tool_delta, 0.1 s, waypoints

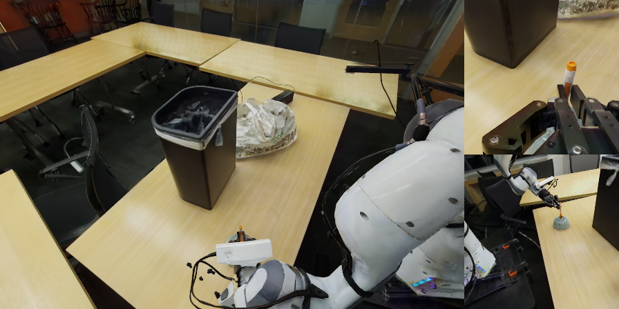R 22 689 328, -9 45 89, 99 -1 11, 9. Camera 838, -1 70 71, 100 1 0

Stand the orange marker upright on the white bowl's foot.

R502502499500499500545
